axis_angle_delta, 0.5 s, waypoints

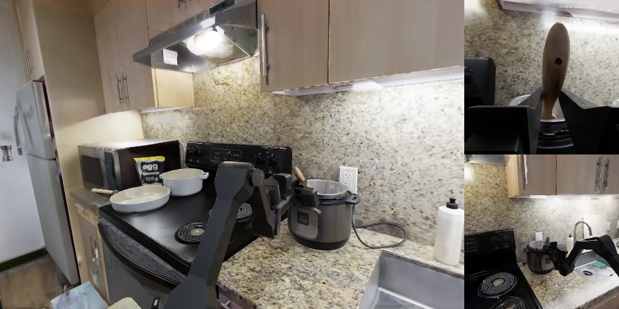R 584 84 257, 94 -10 32, -12 -99 2, 17. Camera -144 -253 491, 73 66 -16, 67 -74 -5

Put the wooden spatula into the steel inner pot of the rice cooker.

position: 0.2 0.0 -0.3; rotation: -0.42 0.89 -0.19 0.2; gripper: 0.0
